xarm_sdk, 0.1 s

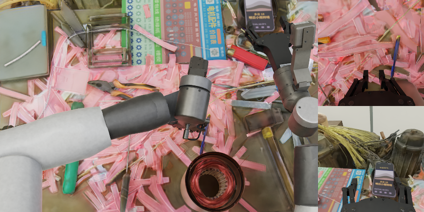R 574 -233 182, 96 13 -26, 13 -99 -2, 72. L 359 -41 54, 1 -2 -100, -25 -97 2, 21. Camera 156 36 1020, 26 -1 -97, -4 -100 0
right.set_servo_cartesian([573.7, -232.6, 182.1, -176.6, -75.0, 4.2])
right.set_gripper_position(850)
left.set_servo_cartesian([359.1, -40.5, 54.1, 179.1, -0.6, -14.5])
left.set_gripper_position(245)

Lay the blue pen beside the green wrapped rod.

left.set_servo_cartesian([360.1, -62.5, 55.9, 180.0, 0.2, -14.7])
left.set_gripper_position(242)
